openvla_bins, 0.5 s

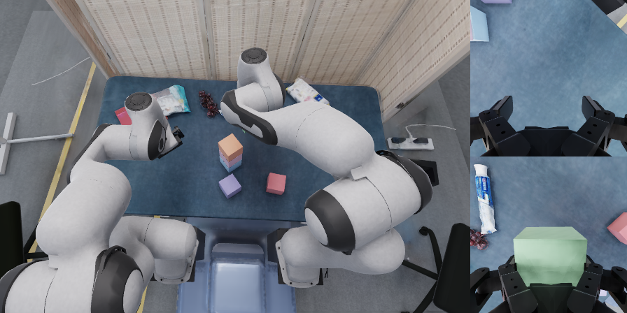R 51 -153 986, 0 35 94, 54 79 -30, 64. L -253 -29 975, -1 35 94, -81 55 -21, 85. Camera 1123, 0 -36 -93

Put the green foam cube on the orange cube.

101 158 103 128 126 123 74 128 128 128 128 128 128 255
